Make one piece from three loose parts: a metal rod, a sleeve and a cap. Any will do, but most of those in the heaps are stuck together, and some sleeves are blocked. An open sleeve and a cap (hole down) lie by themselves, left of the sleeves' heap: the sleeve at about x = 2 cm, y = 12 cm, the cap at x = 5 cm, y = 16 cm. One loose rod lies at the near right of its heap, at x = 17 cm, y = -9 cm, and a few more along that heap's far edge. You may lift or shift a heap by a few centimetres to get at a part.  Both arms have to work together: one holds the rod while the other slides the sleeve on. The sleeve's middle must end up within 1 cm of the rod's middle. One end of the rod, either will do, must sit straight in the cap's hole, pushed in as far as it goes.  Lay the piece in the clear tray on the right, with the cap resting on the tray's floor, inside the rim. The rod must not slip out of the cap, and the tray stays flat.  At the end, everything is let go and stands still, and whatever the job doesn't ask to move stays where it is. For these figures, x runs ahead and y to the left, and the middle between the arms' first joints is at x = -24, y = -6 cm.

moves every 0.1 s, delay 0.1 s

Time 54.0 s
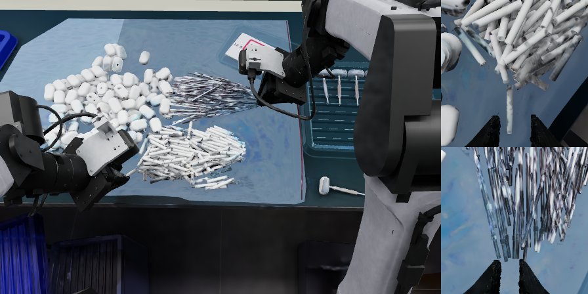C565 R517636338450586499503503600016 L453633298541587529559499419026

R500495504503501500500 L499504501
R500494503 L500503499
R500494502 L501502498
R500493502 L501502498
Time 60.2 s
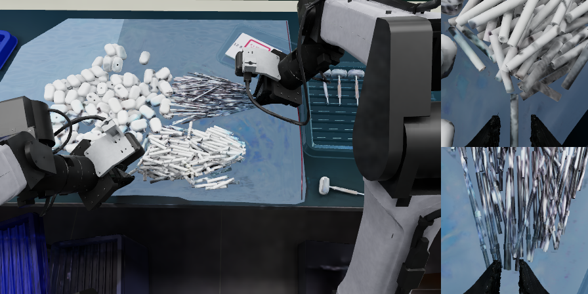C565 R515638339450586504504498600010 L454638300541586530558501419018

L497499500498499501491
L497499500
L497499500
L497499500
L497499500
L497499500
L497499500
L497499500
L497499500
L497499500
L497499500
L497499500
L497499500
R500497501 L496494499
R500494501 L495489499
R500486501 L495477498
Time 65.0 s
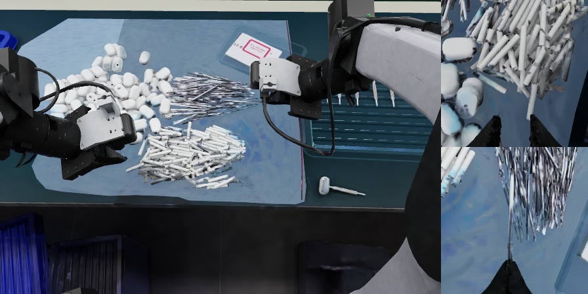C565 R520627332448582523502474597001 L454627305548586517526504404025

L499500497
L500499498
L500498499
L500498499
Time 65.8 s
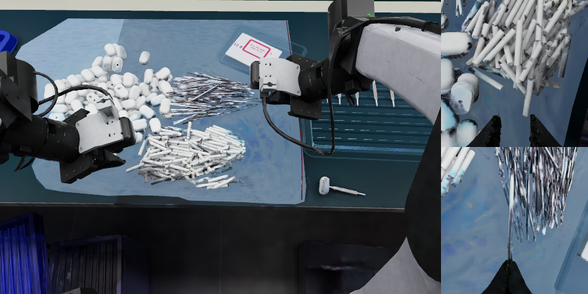C565 R520627332448582523502474597001 L454627304548586517526504404025

hold
L502503498499502500500
L502506497498503500500
L504511495497505500500
L506516493496507500500
L507520492495507499500
L506522493494507499500
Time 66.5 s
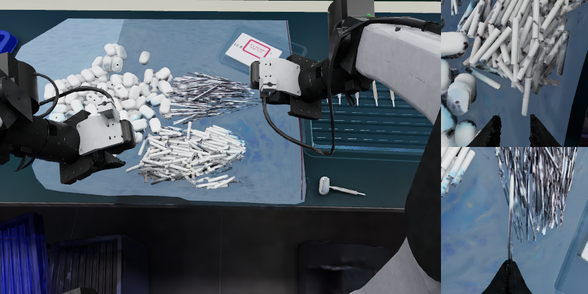C565 R520627332448582523502474597001 L454628303547587515524504403025

L506518496496505500500
L505516499497504500500
L505515500498503500500
L504514500498503500500
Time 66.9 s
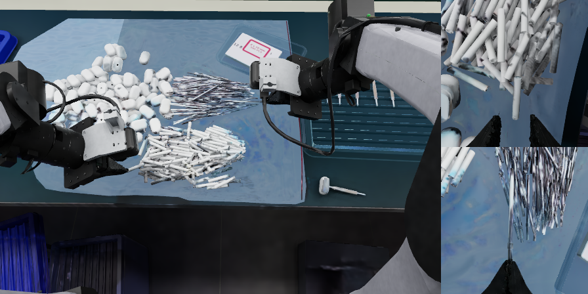C565 R520627332448582523502474597001 L454632302548587511521501402025

L504515499498503500500
L504516499
L504515500
L505514500
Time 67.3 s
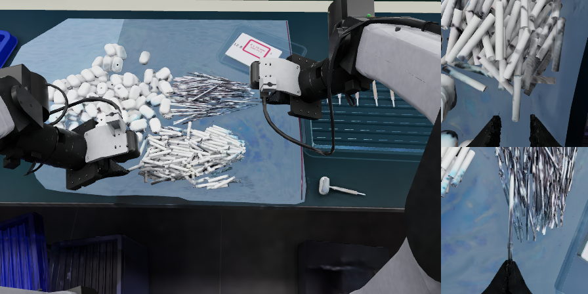C565 R520627332448582523502474597001 L454634302548587511520501402025

L504514500
L505512499
L505511499
L504509500
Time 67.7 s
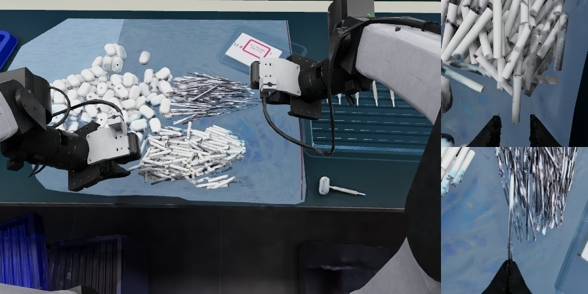C565 R520627332448582523502474597001 L454635302548587511520501402025

L505509500
L505509499
L505509499
L504507499
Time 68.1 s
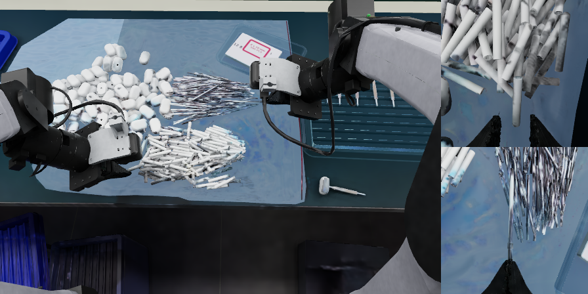C565 R520627332448582523502474597001 L454636302548587510519501402025

L502504499
hold
hold
hold
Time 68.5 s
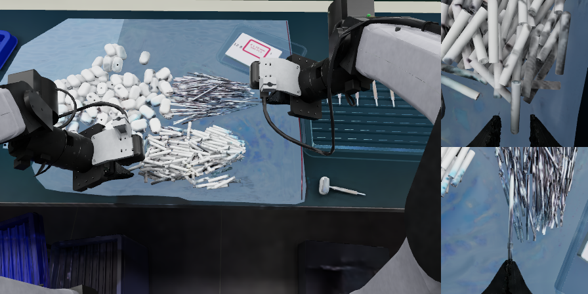C565 R520627332448582523502474597001 L455637302548587509518500402025

L501501499
L502502500
L502502500
L502502501
L501502500500499499476
L501502500500499500476
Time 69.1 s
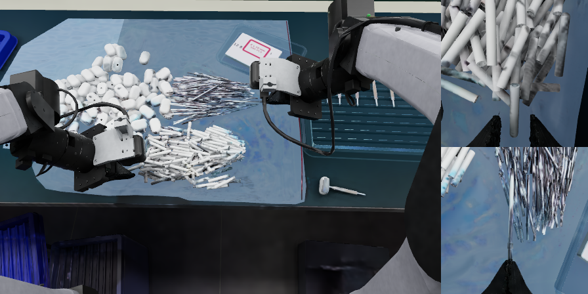C565 R520627332448582523502474597001 L455638302548587509517500402017

L501502498499499500491
L501502497
L501502498
L501502498
L501502497
L501502497
L501502498
L501502497
L501502497
L501502497
L501502497
L501502497
L499500497
L496498496
L492497493499493499496
L489497491498488499496
L490497490498488500496
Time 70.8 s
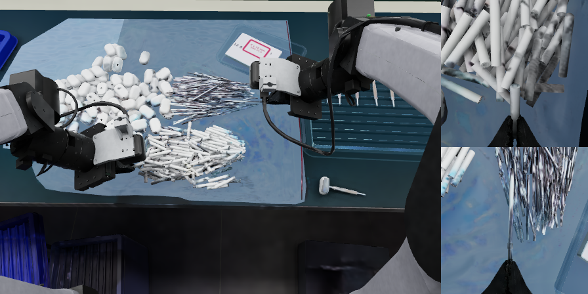C565 R520627332448582523502474597001 L455638302549587510518501402006

L489496491498486501496
L489496492499486501496
L487496493499484501496
L488496494500485502496
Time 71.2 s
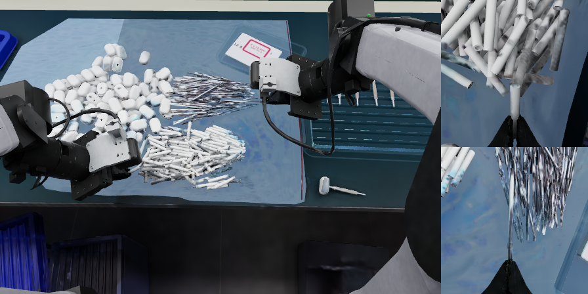C565 R520627332448582523502474597001 L454638299549586514529499404006

L489498497500487502496
L489499498500489502496
L490500500500491502496
L491500500500493502496
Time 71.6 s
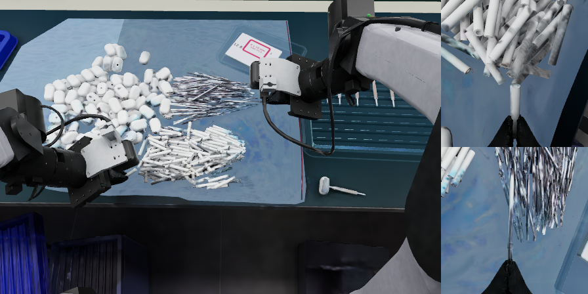C565 R520627332448582523502474597001 L453638298548586518537499407006

L491500500500494503518
L491500500500495503518
L491500500501495503514
L490500501501496503500
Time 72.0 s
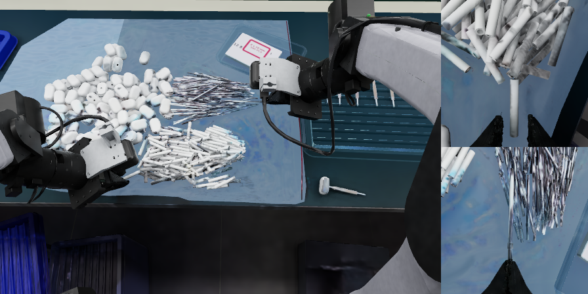C565 R520627332448582523502474597001 L453638297548586518539498408022

L490500501501496503500
L490500501500496503500
L490500501500496503500
L491500501500496503500
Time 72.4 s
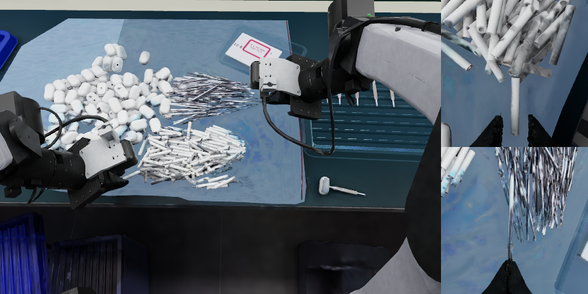C565 R520627332448582523502474597001 L452638298547586519540498408022

L494500501500498503500
L496499501
L498499500
L499499500
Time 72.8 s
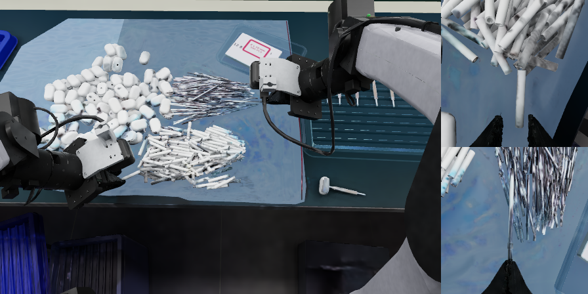C565 R520627332448582523502474597001 L451638298546587520542499409022

hold
hold
hold
hold
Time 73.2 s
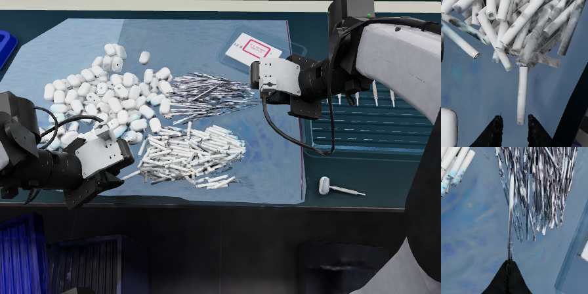C565 R520627332448582523502474597001 L450638298544587520542500409022

L502498500501500499500
L502496499
L506496499503501494500
L510495500504503490500
L510495501504503490500
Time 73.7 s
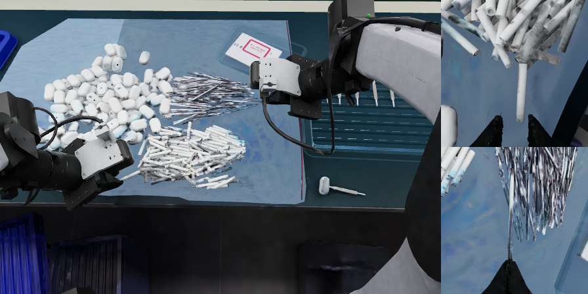C565 R520627332448582523502474597001 L450638297543588521543500410022

L514496502505504488500
L517497502505504486500
L516499502505504487500
L514501504504503489500
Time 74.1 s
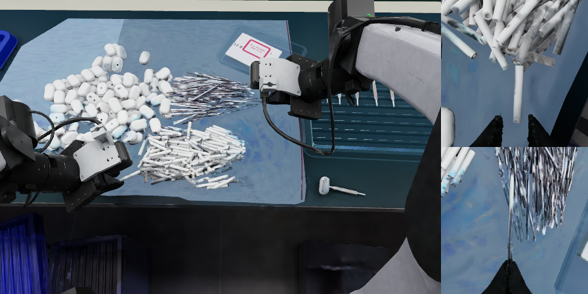C565 R520627332448582523502474597001 L451638297547585522542500409022

L512500504504503491500
L511500503503502492500
L510500502502502493500
L510500501502502493500
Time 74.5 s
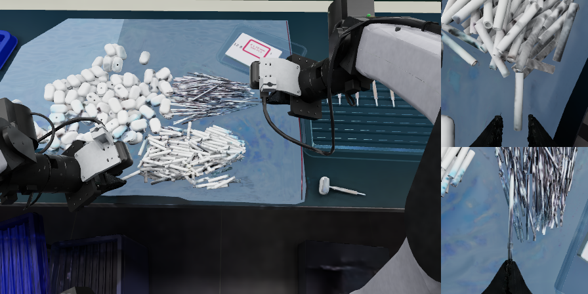C565 R520627332448582523502474597001 L451638298550583523541501409022

L509500501501502493500
L509500501501502493500
L508500500501502494500
L505500500501502497500
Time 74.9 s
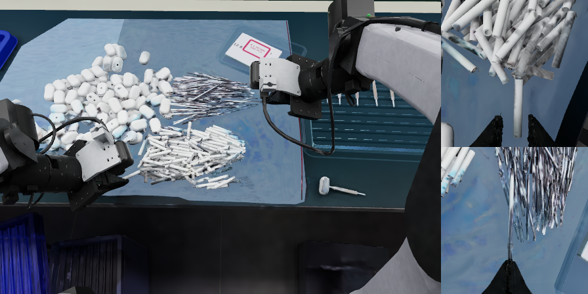C565 R520627332448582523502474597001 L453638298553581524541500409022

L503500499
L502500499
L501500499
L501500499
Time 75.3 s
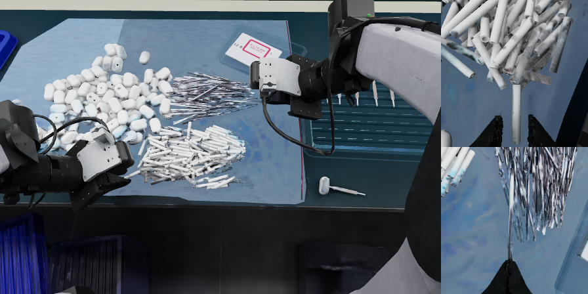C565 R520627332448582523502474597001 L454638298555580524539500408022

L502501500
L502500500499500500478
L501500500499499500478
L500501500499499500492
hold
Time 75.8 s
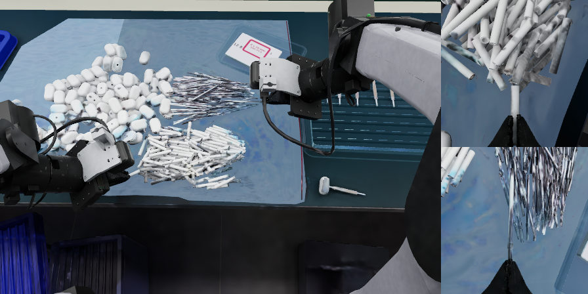C565 R520627332448582523502474597001 L454638298555580524539501408006

hold
hold
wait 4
R502498500503500500500 L499495499
R503496500507499501500 L498490499
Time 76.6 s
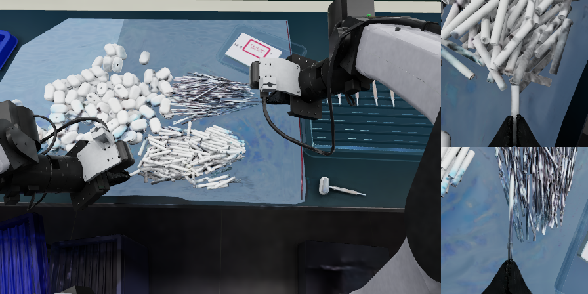C565 R520627332448582523502474597001 L454638298555580524540500408006

R506490499515498501500 L498478499
R508484498522497502500 L498465500499501500496
R511476501529496503500 L508456510500503497496
R511471506534494504500 L517452521502505495496
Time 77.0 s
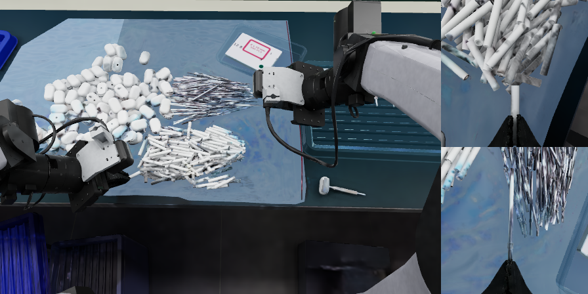C565 R522627329448580531502465594001 L454635298556580522540497408006

R510470507536493504500 L536458528500508490496
R509470507537492504500 L549462533498508485496
R508468508538492504500 L556466538496508482496
R507467508538492503500 L557467540496507480496
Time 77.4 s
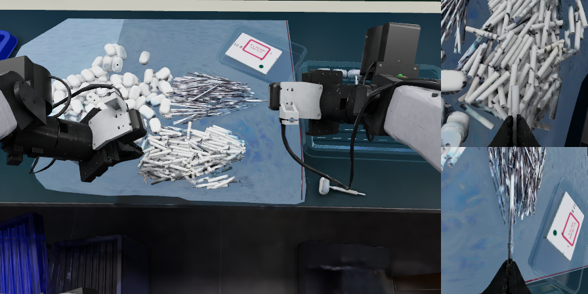C565 R527622329445566551501440580001 L464626306563576515529495405006

R505469508533492502500 L556464542497506480496
R503471507529493502500 L556462542497506479496
R500476506522494501500 L555464538497506481496
R499482503515495501500 L553467533497505482496
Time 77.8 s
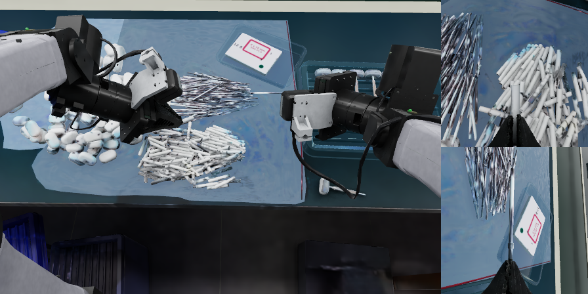C565 R529617330442550564500422562001 L482620319575566506519487403006

R498485501511496500500 L546473522498503486496
R499488500508497500500 L540477517499501489496
R499491499506498500500 L531480514501500492496
R499492498505498500500 L526481516503499494496
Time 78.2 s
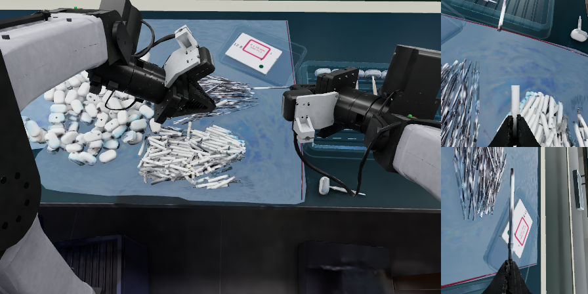C565 R529614331440546566499417556001 L496617324581559498513480403006

R500494498504499500500 L518482516505499495496
R500496499 L513483515505499495496
L509483514506500495496
L506484513506500495496
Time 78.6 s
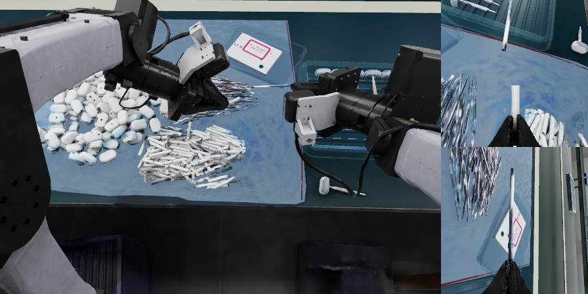C565 R529613331439543567498415553001 L500617325582558498513478403006

L506484511506501495496
L506484510505501496496
L505484510505501496496
L505486509505501496496
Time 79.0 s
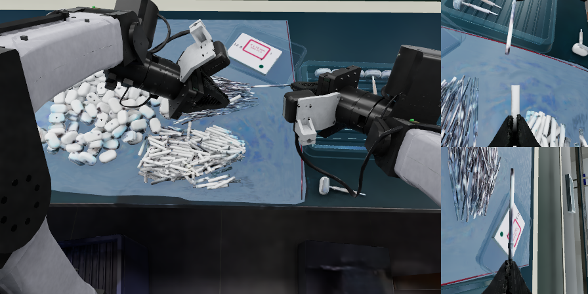C565 R529612331439543567498415552001 L501616326582557499514479403006

L503491505503501497496
L502495502
L501498501
hold
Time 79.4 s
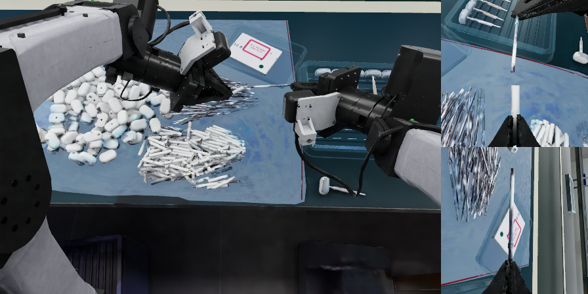C565 R529612331439543567498415552001 L502613327584555500512481403006

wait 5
R498501499 L500502500
R496501499500499500500 L501503500
R496501499 L501504499
R496499501 L502505499
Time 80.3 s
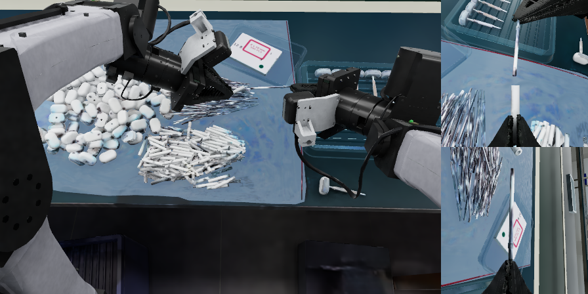C565 R529613330439543567498415553001 L502613327584554500512481403006

R497499501 L501505499
R498499501 L500505499
R498499501 L499505498
R498499501 L499505498
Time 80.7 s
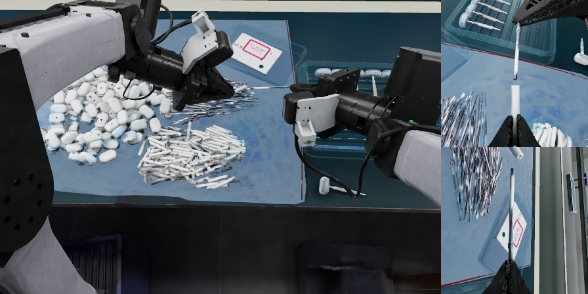C565 R529613330439543567498415553001 L503613328584554500511483402006

R498499501 L499505498
R498499501 L499505498
R498500500 L499505497
R498500500 L499505497
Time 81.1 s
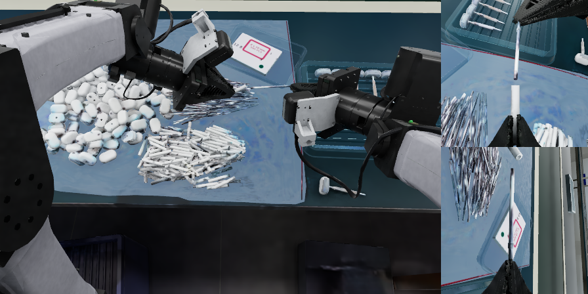C565 R529613330439542567498415552001 L503613328584554500511483402006

L499505497
L499503498
L499502499
hold
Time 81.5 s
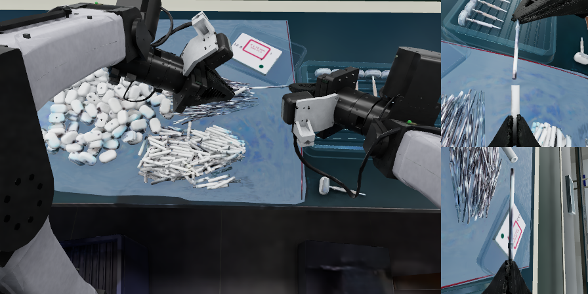C565 R528613330439542567498415552001 L503614327584554500512481402006

hold
hold
hold
L500501500
L500502500
L500502500
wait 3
L501502501
L501502501
L501502501
hold
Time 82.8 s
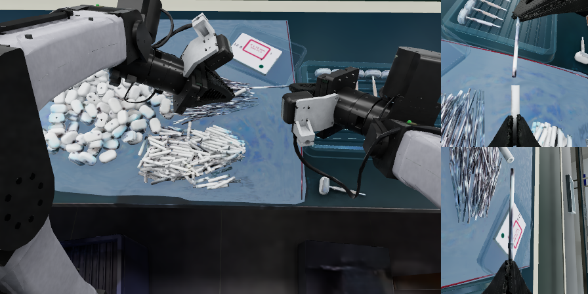C565 R528613330439543567498415552001 L503615327584554500512481402006

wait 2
R499499500500499500500
R497500500
R496499500
R495500499500498500500
R496499500
R496500500
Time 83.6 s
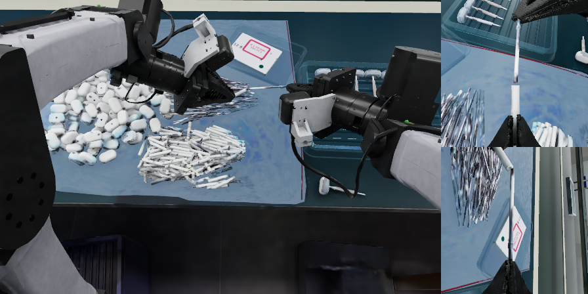C565 R527613330438543566497415552001 L503615327584555500512481403006

R497500500
hold
hold
hold
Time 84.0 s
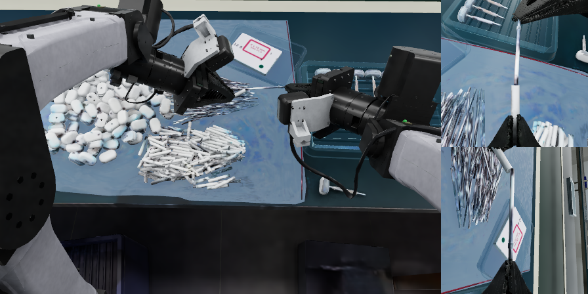C565 R526613330438543566497415552001 L503615327584555500512481403006

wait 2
L500498499
L499496499
L499496499
L499496499
L499496499
L499496499
L499496500
L499496500
L499496500
L500496500
L500496499
L500496499
L500497499
L501497499
L501497499
L500497499
L500497500
L500497500
L501497499
L501497500
L501497500
L500497500
L500497500
L500497500
L500498500
L500498501
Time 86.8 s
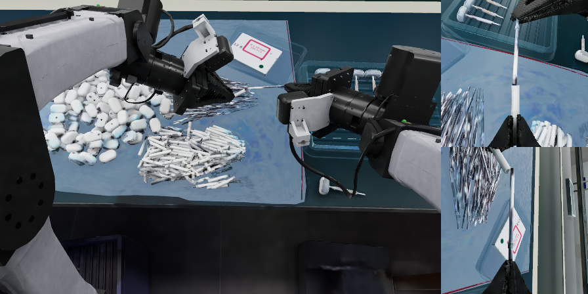C565 R526613330438542566497415552001 L503615327584555500512481403006

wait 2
L500498501
L500497501
L499496500
L499495500
L500495500
L500496501
R501502500 L500497501
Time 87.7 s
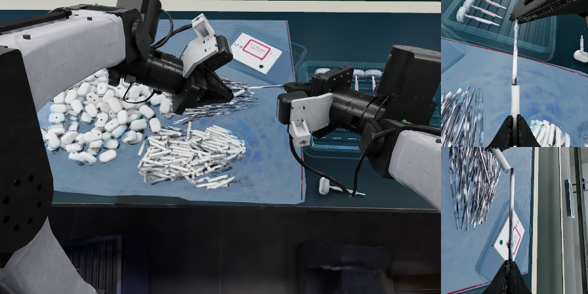C565 R526612330437542566497414552001 L502614327584555500512481403006

R501502500 L500497501
R501502500 L501497501
R501502500 L501497501
R501502500 L500497502
L500497502
L500497502
R501502500 L501498502
R501502500 L501498502
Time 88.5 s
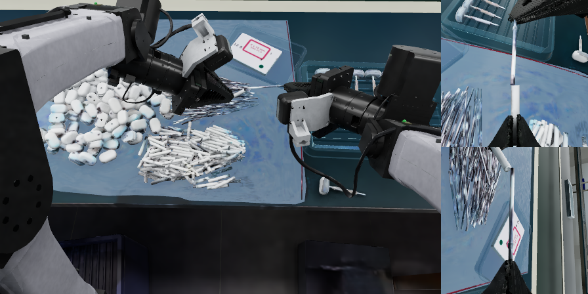C565 R526612330437542566497414552001 L502614326584555499512481403006

R501502500 L501498502
R501502500 L500498503
L500498503
L500498502
R501502500
R501502500
